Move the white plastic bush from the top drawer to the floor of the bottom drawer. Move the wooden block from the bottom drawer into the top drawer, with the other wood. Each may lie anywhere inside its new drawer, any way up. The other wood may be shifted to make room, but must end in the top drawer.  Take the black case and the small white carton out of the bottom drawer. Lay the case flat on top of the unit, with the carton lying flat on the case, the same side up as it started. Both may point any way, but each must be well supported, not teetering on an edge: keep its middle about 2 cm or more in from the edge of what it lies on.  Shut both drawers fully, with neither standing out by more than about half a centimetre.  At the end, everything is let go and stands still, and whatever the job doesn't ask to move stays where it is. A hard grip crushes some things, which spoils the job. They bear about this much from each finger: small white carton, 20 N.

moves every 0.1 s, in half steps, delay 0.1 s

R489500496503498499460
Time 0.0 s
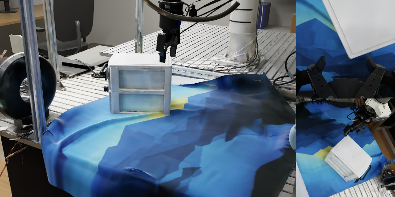C522 R518586554497600500455499411087

R478500491505496498460
R468498488509496499460
R468498490509496499471
R472498489509496499486
R472498489507494498495
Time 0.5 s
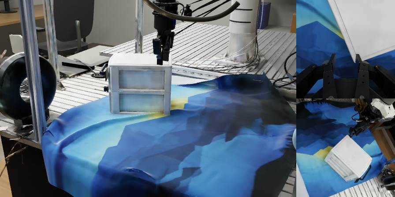C522 R511586552499600506458505409043

R470496489507494498500
R468498490507494498500
R468498490510496497500
R468498490509496499500
R468496488509496499500
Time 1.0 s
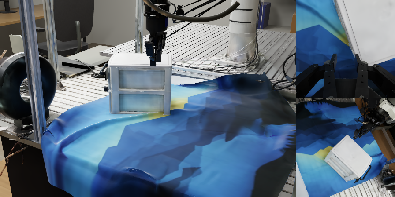C522 R505585549500599512462511408042

R470498489507494498500
R470498489507494498500
R469500490507496498500
R469500490509496499500
R467500492510496497500
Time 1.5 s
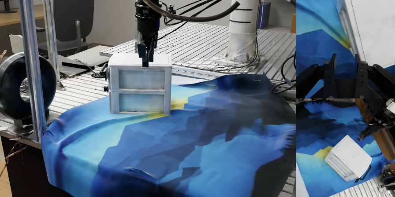C522 R498585547501598518466517408042

R467500492510494497500
R468500490508494497500
R469500490507494498500
R468498490509496499500
R469500490509496499500
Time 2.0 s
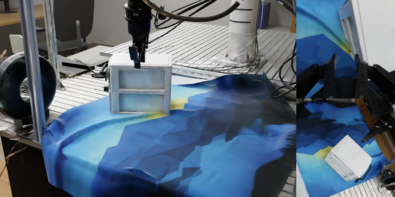C522 R491585545502597525470524408042

R467502492510496497500
R468504494510494497500
R467506496510494497500
R467506496509494499500
R465504495509494499500
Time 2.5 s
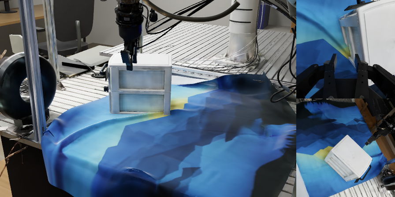C522 R483587543502595532475531408042

R466504494510496497500
R468504494510496497500
R469506497510496497500
R468508499510494497500
R466508500510494497500
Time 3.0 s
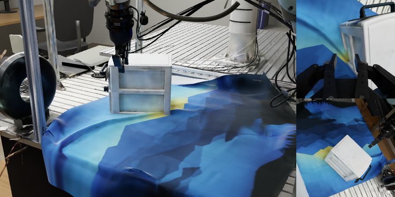C522 R476588543503592539479539410042

R468510501510494497500
R468510499510494497500
R468510499510494497500
R468508501510496497500
R468510501509496499500
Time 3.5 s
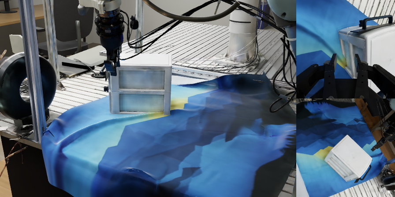C522 R469590543503589546483546413042

R470510501509496499500
R471510502510494497500
R471512504510494495500
R469512503511494498500
R469514503511496498500
